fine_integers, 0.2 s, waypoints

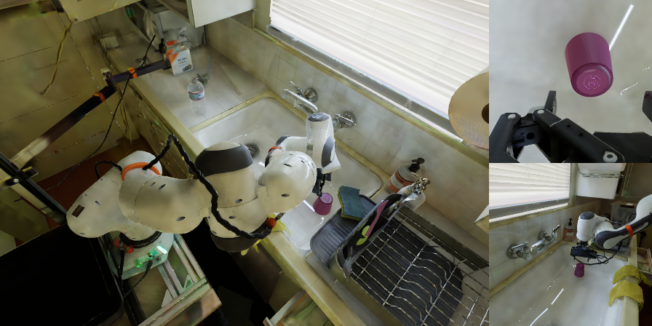R 641 -213 140, 10 -29 -95, 94 33 0, 86. Camera 60 -463 1006, 36 50 -79, 81 -59 0
64091,-21258,13993,16602,23526,-2641,8642

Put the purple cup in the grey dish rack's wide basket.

64499,-22385,10210,16607,23518,-2610,8631
